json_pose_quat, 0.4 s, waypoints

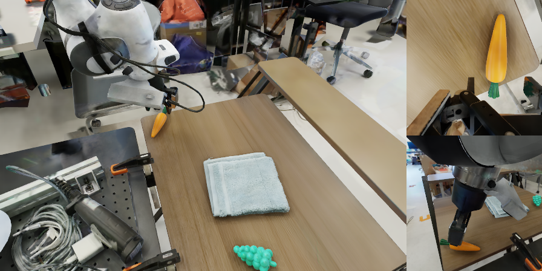R 408 310 49, 14 25 -96, -87 49 0, 63. Camera 364 -329 531, 20 70 -69, 96 -27 0
{"arm": {"position": [0.408, 0.310, 0.049], "rotation": [0.124, -0.499, 0.854, 0.073], "gripper": 0.063}}

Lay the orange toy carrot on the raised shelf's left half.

{"arm": {"position": [0.405, 0.313, 0.038], "rotation": [0.048, -0.506, 0.852, 0.123], "gripper": 0.062}}
